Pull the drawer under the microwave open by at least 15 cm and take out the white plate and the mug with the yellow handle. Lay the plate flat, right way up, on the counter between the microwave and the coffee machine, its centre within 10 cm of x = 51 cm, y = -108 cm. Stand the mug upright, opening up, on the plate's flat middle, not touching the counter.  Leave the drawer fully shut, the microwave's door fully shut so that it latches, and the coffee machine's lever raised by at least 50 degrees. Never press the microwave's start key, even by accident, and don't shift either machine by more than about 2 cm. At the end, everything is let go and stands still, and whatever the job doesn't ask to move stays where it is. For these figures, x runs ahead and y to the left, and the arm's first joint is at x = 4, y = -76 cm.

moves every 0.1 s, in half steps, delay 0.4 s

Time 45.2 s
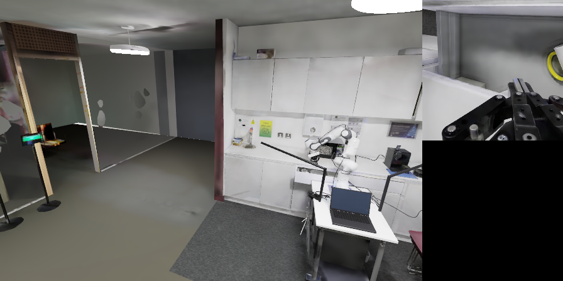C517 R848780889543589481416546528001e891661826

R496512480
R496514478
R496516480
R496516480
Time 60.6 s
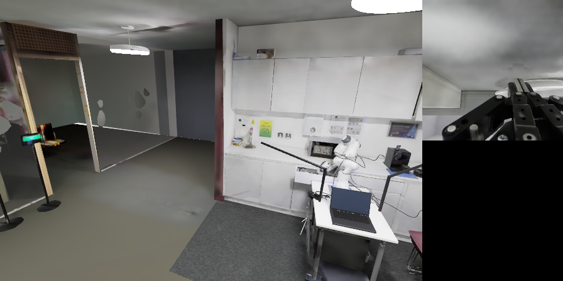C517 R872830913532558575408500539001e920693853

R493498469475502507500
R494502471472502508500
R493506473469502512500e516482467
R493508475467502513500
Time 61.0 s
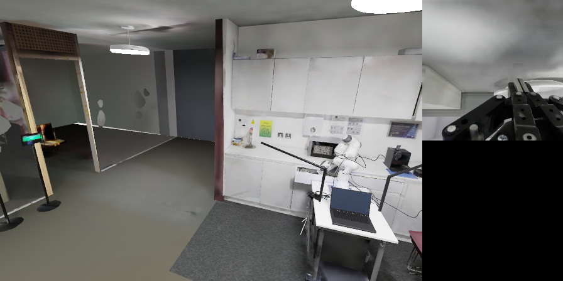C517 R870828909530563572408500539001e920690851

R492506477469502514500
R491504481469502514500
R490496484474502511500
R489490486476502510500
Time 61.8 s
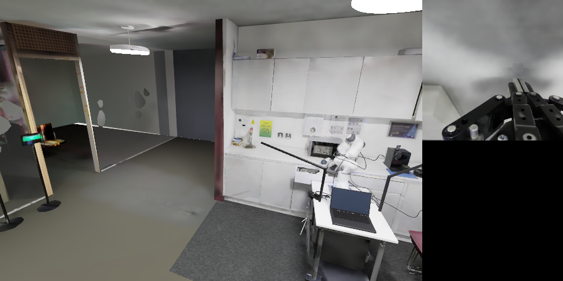C517 R868829900522583551408501538001e924685841

R494458477503502497500
R496454478505504497500
R488440471500504500500
R481430465495506503500e422414425
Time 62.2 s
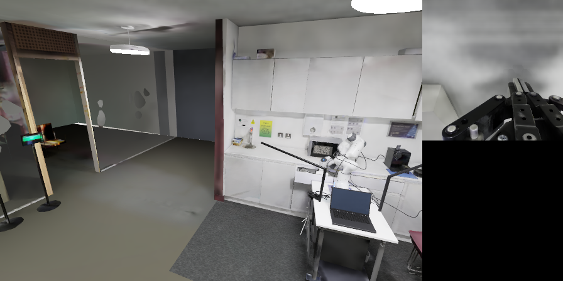C517 R866826898519586547408500538001e923681838

R467428465487498502540e420416420
R459432469481490501540
R442446478477476499540
R428458489475468501540
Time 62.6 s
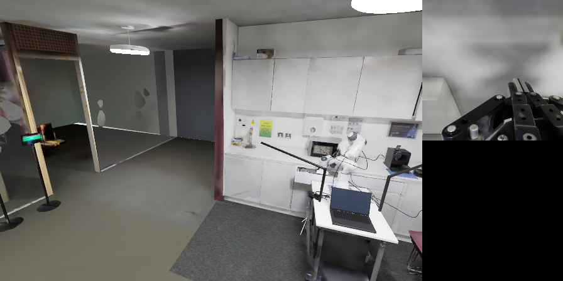C517 R863819895519586548407500537001e920675832

R444472500482474503540
R435474508482472505532
R425470513479468506522
R436472518486474506513
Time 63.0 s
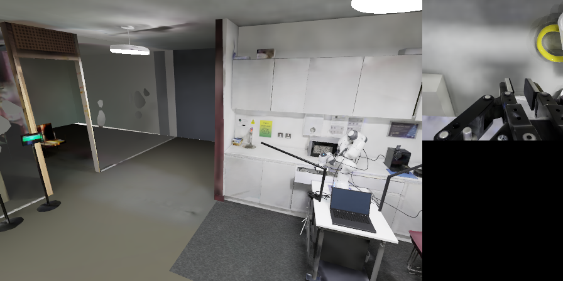C517 R855810889515591540405502530026e912666822

R424478525486472506531
R422488525486472506526
R422492523486474506524
R431500527488478507515
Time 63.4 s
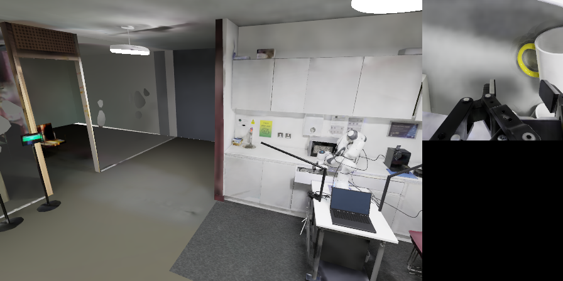C517 R847807886509595531401505514059e910665822

R443506529489484507506
R452510527489488507500
R457510525492490506500
R462508522492492506500
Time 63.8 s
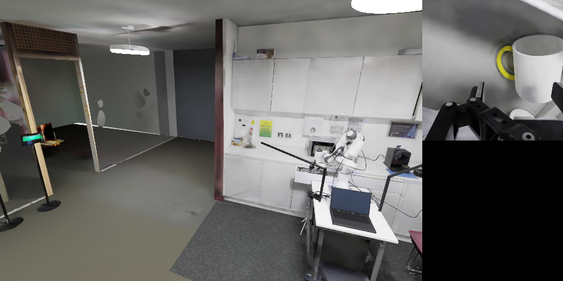C517 R838806887504597526400505499085e909666826

R465508521492494506500
R467508519492494506500
R469508520493494504500
R470508518493496504500
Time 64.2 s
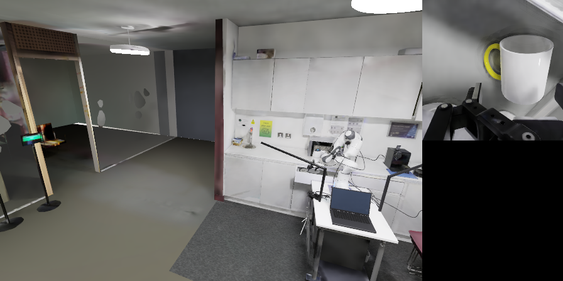C517 R833808889502597523400504491088e908668832

R475506515494498505500
R481504513495500503500
R486504511
R488502511
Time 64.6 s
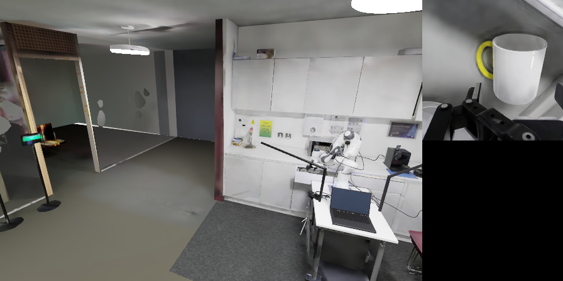C517 R830809890500598521401502487088e908670836

R490502512
R490502512
R491502510
R494502507
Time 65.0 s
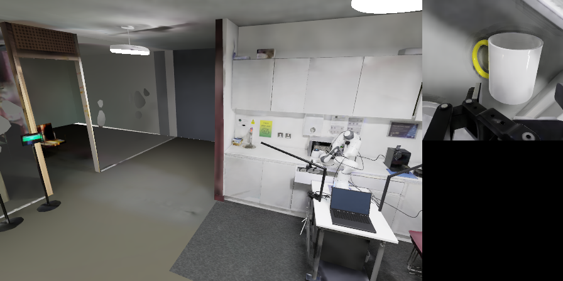C517 R828809890499598520401502485088e908671837

R498502501
hold
hold
hold
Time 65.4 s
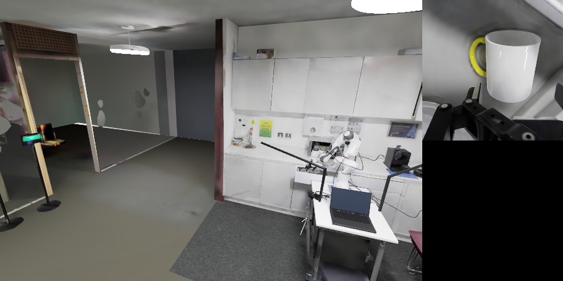C517 R827809892498598519401501486088e908672838

hold
hold
R503526505
R504554507
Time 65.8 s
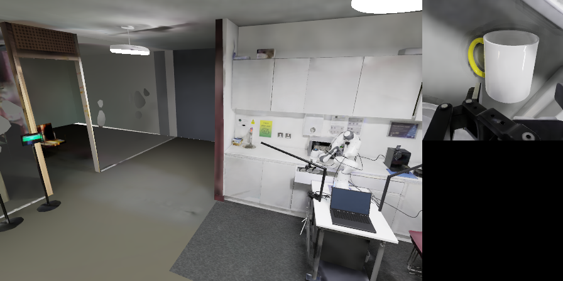C517 R827809892498598518401500486088e909673840

R501574511
R492574512
R484558510502502507500
R483548507502504507500
R486540506502504507500
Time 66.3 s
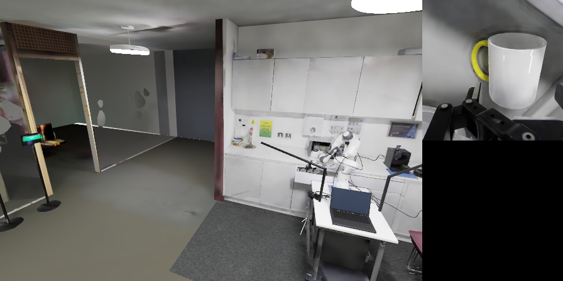C517 R829814892500598518401503486088e908675842

R488536507505504506500
R488526505505504506500
R490522505503504505500
R491520503503504503500
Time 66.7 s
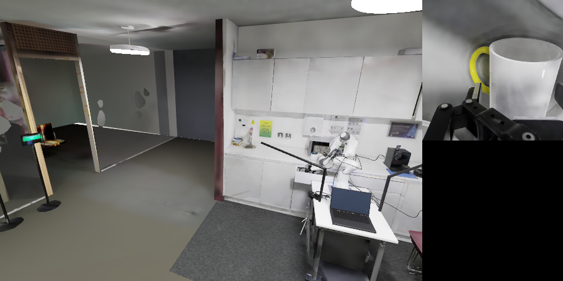C517 R829823893500599517401503485088e907680850

R493520504
R493520504
R493520504
R493518504505502504500
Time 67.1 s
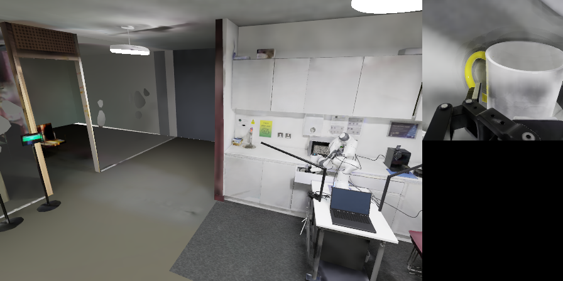C517 R828827893499599517401502485088e908684854

R493514504505502504500
R491508502503504503500
R491504502503504503500
R493500504503504503500
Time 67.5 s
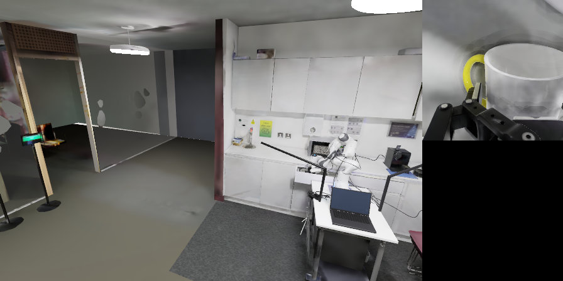C517 R828830893499599517401502485088e908687856

R493500502503504503500
R493500502
R494500500
R496500501
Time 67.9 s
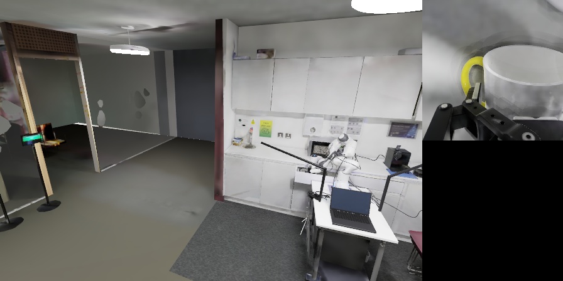C517 R828831893499599517401502485088e908688857

hold
hold
hold
R500500500500500500460
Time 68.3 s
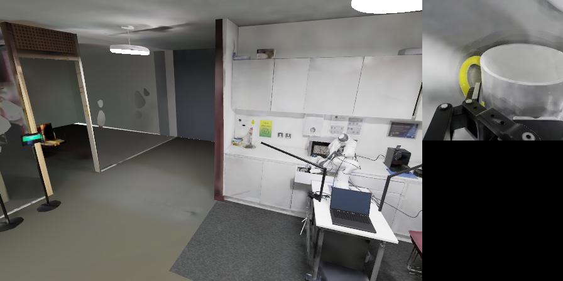C517 R828831893499598518401501487088e908688857

R498500499500498500460
R498500499500498500460
R498500499500500500460
R498500499500500500460
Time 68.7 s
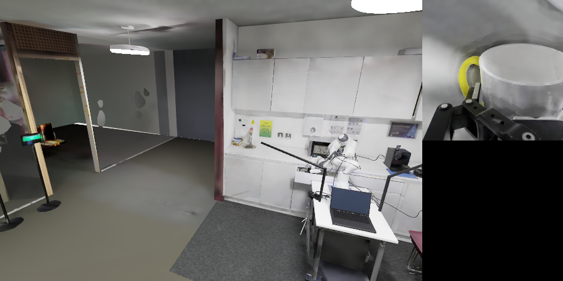C517 R828832893499598518401501487087e908688857

R498500499500500500460
hold
hold
hold
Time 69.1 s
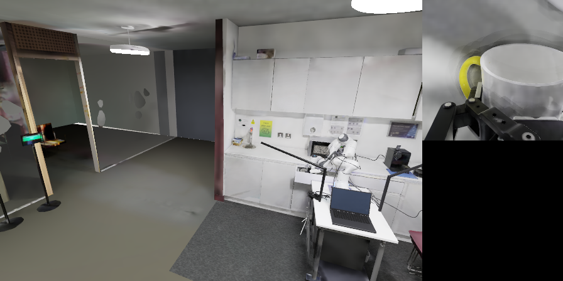C517 R828832893499598518401501487083e908688857

hold
R500472494
R498442487
R497404482
R502372478
R513348477503496497490
R522340475504494493490
R528340475505494491490
R532348478503494490490
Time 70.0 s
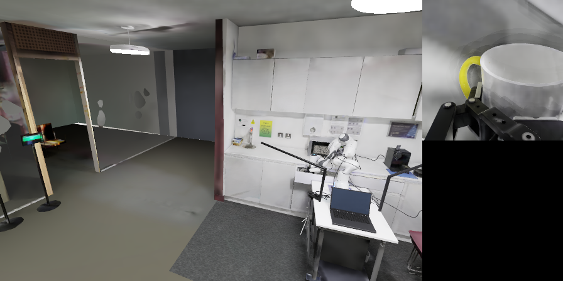C517 R824825893496598517401498489083e909685853

R533356487501496490490
R528358496498496493490
R529374521497496497490
R532388545
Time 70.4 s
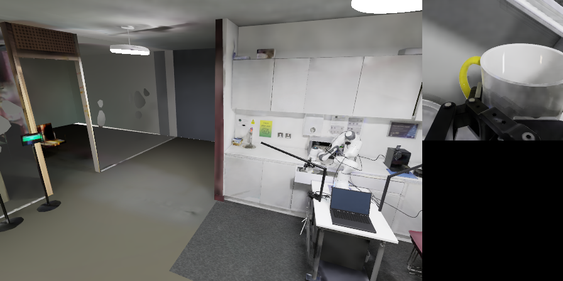C517 R821801891494598519401497488083e912673837

R540420570
R542446582
R543466586496496499490
R534480562495496496490
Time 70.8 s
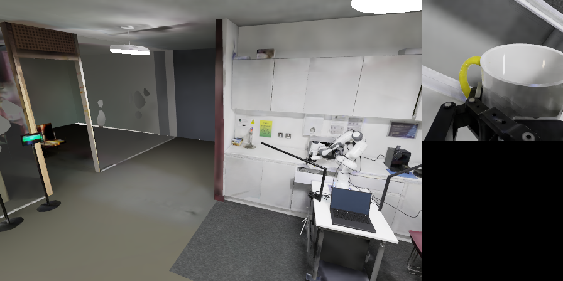C517 R824782892498598520401501488083e919671825

R529484563495496496490
R527486571495494496490
R531484584497494497490
R529484571497496495490
